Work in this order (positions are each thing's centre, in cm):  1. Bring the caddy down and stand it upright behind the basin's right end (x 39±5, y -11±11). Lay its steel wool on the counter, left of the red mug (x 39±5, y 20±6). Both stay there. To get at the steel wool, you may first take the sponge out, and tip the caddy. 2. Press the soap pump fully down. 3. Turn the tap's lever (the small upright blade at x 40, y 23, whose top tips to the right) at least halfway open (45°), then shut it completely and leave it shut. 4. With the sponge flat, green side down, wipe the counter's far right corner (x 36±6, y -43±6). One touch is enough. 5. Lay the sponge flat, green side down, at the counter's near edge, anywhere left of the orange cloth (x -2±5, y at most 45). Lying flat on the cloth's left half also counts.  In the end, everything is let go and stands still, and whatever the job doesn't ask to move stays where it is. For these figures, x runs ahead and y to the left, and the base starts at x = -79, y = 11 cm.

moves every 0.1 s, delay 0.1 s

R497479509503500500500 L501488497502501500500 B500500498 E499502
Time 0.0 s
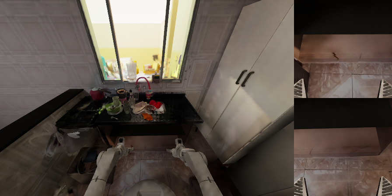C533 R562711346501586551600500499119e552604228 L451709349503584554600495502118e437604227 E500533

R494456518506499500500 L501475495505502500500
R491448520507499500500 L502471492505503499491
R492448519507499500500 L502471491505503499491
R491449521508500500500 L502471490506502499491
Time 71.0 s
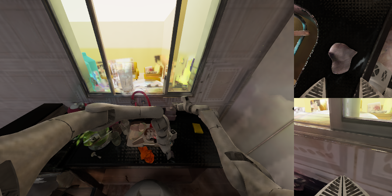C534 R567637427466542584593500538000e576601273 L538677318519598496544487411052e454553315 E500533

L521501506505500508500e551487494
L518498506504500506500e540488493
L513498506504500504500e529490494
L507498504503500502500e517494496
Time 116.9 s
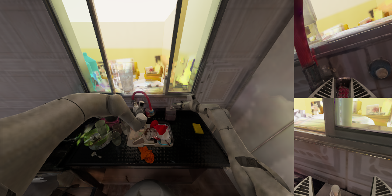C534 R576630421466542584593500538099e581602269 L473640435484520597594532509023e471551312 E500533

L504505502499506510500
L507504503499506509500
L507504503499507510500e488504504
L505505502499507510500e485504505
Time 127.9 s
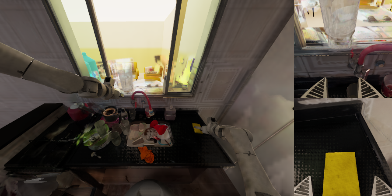C534 R628675374514574565598500479099e579608249 L444593396506560580600496495049e406477281 E500533

R501508508
R501505509501498500500
R500504508
R502504507
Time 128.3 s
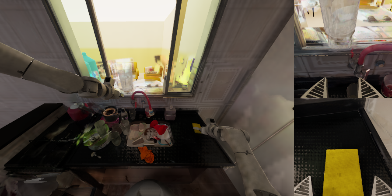C534 R628679376512574566598500481099e580608250 L444593396506560580600496495049e406477281 E500533

R501504507
R501503507
R501502506
R502502506501499500500
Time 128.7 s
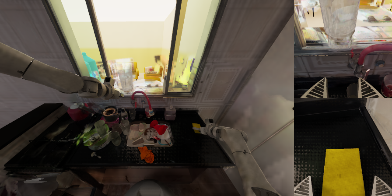C534 R628681378512574566598501481099e580607251 L444593396506560580600496495049e406477281 E500533

R502502505
R502501505
R501501505
R501500505
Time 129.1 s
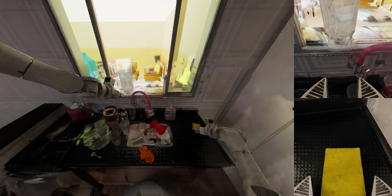C534 R628683379511574566598501482099e580607252 L444593396506560580600496495049e406477281 E500533

R501500505
R501500505501499499500
R501500504
R501500504
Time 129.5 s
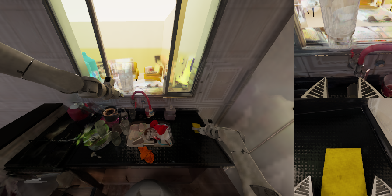C534 R628684379511574566598501482099e580607252 L444593396506560580600496495049e406477281 E500533

R501500504
R501500504
R502499504
R501499504
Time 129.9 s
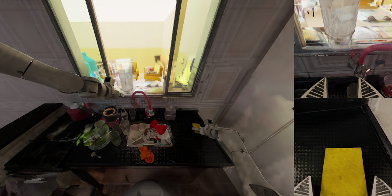C534 R628685380511574566598501482099e580607253 L444593396506560580600496495049e406477281 E500533

R501499505
R501499504
R501499504
R501499504
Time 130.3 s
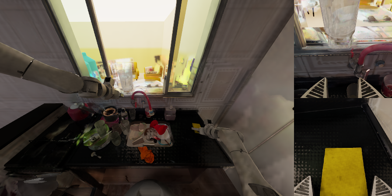C534 R628685380511574566598501482099e580607253 L444593396506560580600496495049e406477281 E500533

R501499504
R501498504
R501498503
R501498503
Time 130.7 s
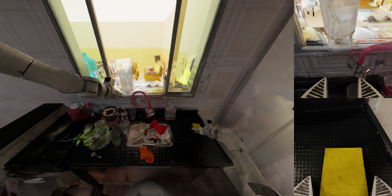C534 R628686381511574566598501482099e580607253 L444593396506560580600496495049e406477281 E500533

R501498503
R500498502
hold
hold
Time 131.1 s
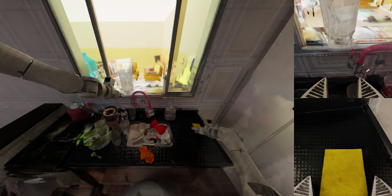C534 R628685381511574566598500483099e580607254 L444593396506560580600496495049e406477281 E500533

R500499501500499500495
R500499501500499500495
R501500500500500500493
R500501500500500500493
R500501500500500500493
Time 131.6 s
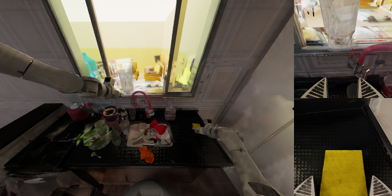C534 R628685381511574567599500483088e580607254 L444593396506560580600496495049e406477281 E500533

R500501499499500500493
R500500500500500500493
R500501499500500500493
R501501499500500500493
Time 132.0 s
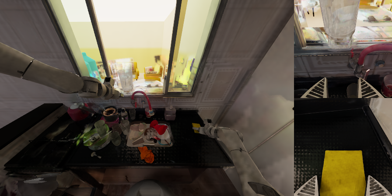C534 R628685382511574567599500483077e580607254 L444593396506560580600496495049e406477281 E500533

R501500499500500500493
R501500499500500500493
R500500500500500500493
R500500500500500500493
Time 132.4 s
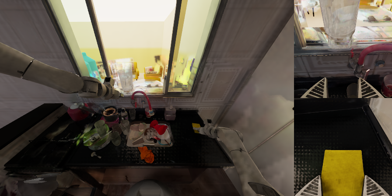C534 R628685381511574567599500483068e580607254 L444593396506560580600496495049e406477281 E500533

R500500500500500500495
R500500500500500500495
R502489508500500500507
R503479516
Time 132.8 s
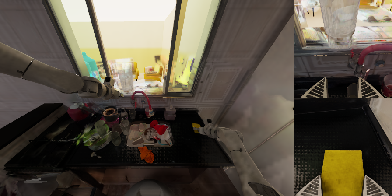C534 R629684382511574567599500483068e581606256 L444593396506560580600496495049e406477281 E500533

R503474525
R503476530
R502486519
R501494507
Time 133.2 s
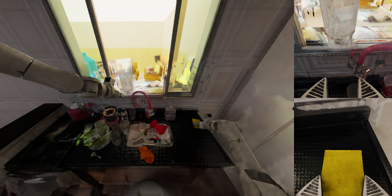C534 R630675391511573567599500483068e583604262 L444593396506560580600496496049e406477281 E500533

hold
R499502500
R499502500
hold
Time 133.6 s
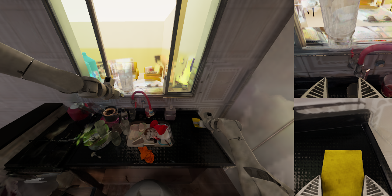C534 R630676391511573567599500483068e583603264 L444593396506560580600496495049e406477281 E500533

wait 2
R498503505
R496506510500502500500
R496505514
R495505516501502500500
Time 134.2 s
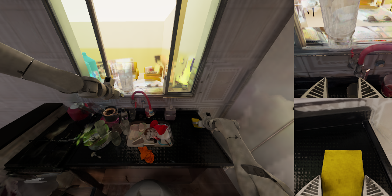C534 R629678393512574566598500482068e581603266 L444593396506560580600496495049e406477281 E500533

R497504515501502500500
R496504516501502500500
R497504515501502500500
R497502512
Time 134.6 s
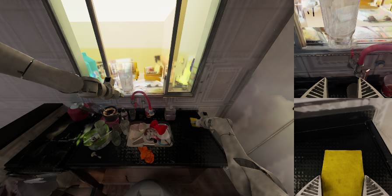C534 R627681398514574565598501479068e579601271 L444593396506560580600496495049e406477281 E500533

R498503512501502500500
R498504513
R497504513501502500500
R499503512
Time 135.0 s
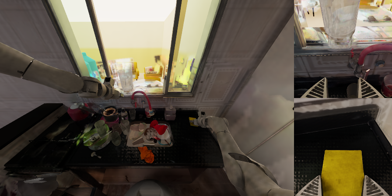C534 R627684402515574565597501477068e577599276 L444593396506560580600496495049e406477281 E500533

R498503512501502500500
R499502511
R498500509
R500501507
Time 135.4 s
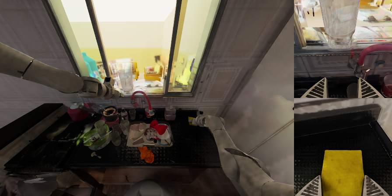C534 R626685405516574565597501475068e575597280 L444593396506560580600496495049e406477281 E500533

R501502507500501500500
R502502507
R503501506
R503500505
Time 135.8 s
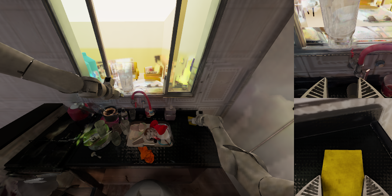C534 R627686407516575565597501474068e575596283 L444593396506560580600496495049e406477281 E500533

R503500505
R503500504
R503500504
R503501504
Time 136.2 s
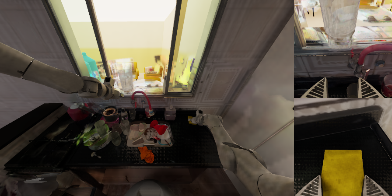C534 R628686409516575565597501474068e576594285 L444593396506560580600496495049e406477281 E500533

R502501503
R502500502
R502500502
R502501502
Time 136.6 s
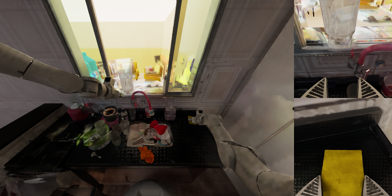C534 R628686410516575565597501474068e576593286 L444593396506560580600496495049e406477281 E500533

R502501503
R502500503
R502500502
R502501502
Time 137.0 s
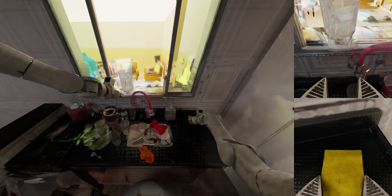C534 R629686411516574565597501474068e576592288 L444593396506560580600496495049e406477281 E500533

R503501503
R503501503
R502501502
hold
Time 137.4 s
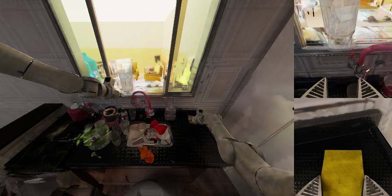C534 R629686412516574565597501474068e577591288 L444593396506560580600496495049e406477281 E500533

hold
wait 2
R498484488500498499500
R496468476500496499500
R491469463500495500500
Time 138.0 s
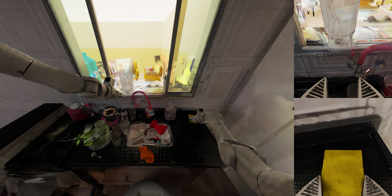C534 R628678409515574566597500477068e578595282 L444593396506560580600496496049e406477281 E500533

R487474459500495500500
R484477458499494500500
R483477458499493500500
R484476458499494500500
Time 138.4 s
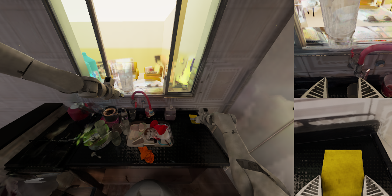C534 R622666394509574567599500486068e581603265 L444593396506560580600496495049e406477281 E500533

R484476459499494500500
R483475460499493500500
R484475460500493500500
R491487475500496500500
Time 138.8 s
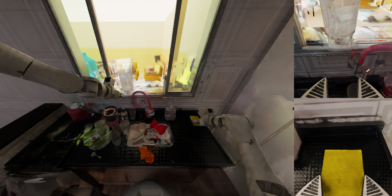C534 R615654378502573568600501496068e585605253 L444593396506560580600496495049e406477281 E500533

R497499489
R499501497
hold
hold
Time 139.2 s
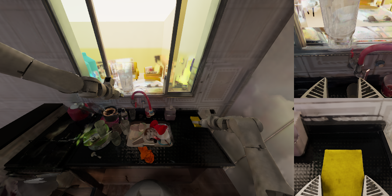C534 R614654376502574567600500497068e586606249 L444593396506560580600496495049e406477281 E500533

R495500501500499500500e500500500
R479498506500495498500e500500499
R455497510501490496500e500500498
R434494512503485495500e501501495
R416495509503482494500e502500493
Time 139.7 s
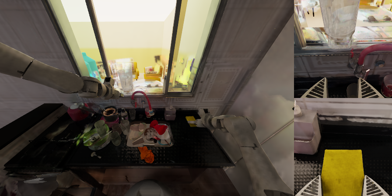C534 R596654379496573568599496510068e586606248 L444593396506560580600496495049e406477281 E500533

R400499499503479494500e503500491
R390501486503477496500e504500489
R383505470503476498500e506499487
R383509453502476499500e507499485
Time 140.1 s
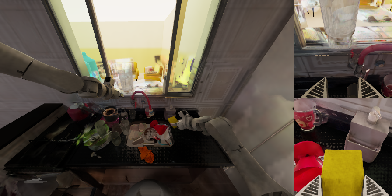C534 R549656372477572565590490542068e588606244 L444593396506560580600496495049e406477281 E500533

R389511438500477500500e508498485
R400510427498479502500e509497486
R414507422497481503500e510496486
R430505424497484504500e510496486
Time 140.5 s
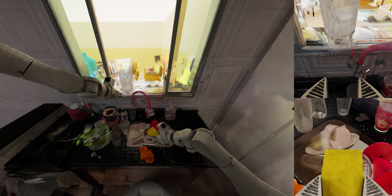C534 R506662341457574551572494569068e591605238 L444593396506560580600496495049e406477281 E500533

R446502433497488504500e509496488
R463501447497491503500e507497491
R479499470499495502500e504498495
R492499490e502499497
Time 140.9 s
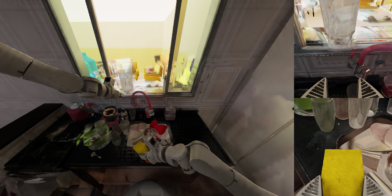C534 R489663319447574542562500579068e593604234 L444593396506560580600496495049e406477281 E500533

R497499498
R498498500
R498498501
R498499501
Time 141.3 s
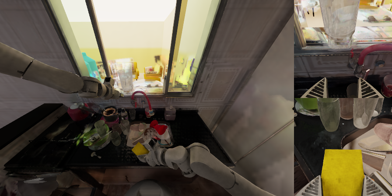C534 R489663318447574542562500579068e593604233 L444593396506560580600496495049e406477281 E500533

R499499501
hold
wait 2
R496502502499499501500e497502503
R485507507499498502500e490505510
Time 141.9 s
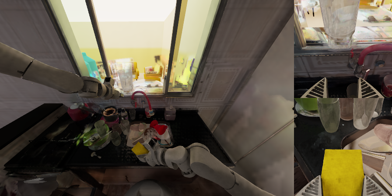C534 R488663318446574541561501579068e592605235 L444593396506560580600496495049e406477281 E500533

R469512513498497503500e481509519
R454515518498494504500e472511528
R442515520499491505500e465510534
R435514517500488504500e462507539
